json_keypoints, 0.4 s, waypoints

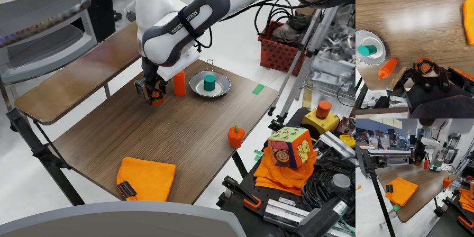R 678 40 78, 2 -1 -100, 2 100 -1, 58. Camera 57 712 865, 45 -56 -69, -78 -63 0
{"arm": {"points": [675.8, 41.2, 197.5, 677.4, 0.7, 77.9, 678.9, 79.1, 77.1]}}

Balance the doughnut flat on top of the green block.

{"arm": {"points": [651.4, -30.8, 294.6, 650.6, -50.0, 174.7, 651.4, -11.8, 174.6]}}
